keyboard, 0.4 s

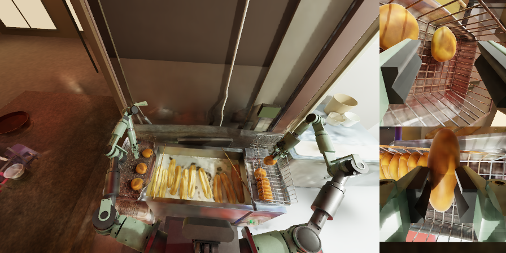R 611 909 526, -38 89 -27, 2 30 95, 20. L -367 990 561, 22 71 -67, 24 -71 -67, 47. Camera 1357, 2 75 66, 100 -2 0

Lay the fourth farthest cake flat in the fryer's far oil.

R> a67 f9 w8 k1 q2 l8 x4
